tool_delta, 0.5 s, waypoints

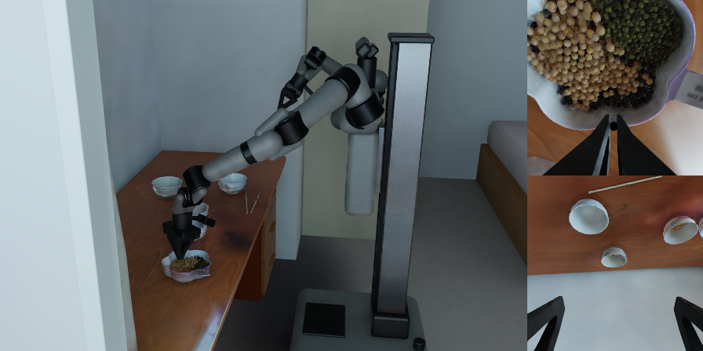R 66 475 2040, -56 83 0, -12 -8 -99, 89. L -239 773 1450, -9 99 -8, 70 0 -72, 5. Camera 845, 0 34 94, 100 0 0

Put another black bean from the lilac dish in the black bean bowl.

L491501487500498498497
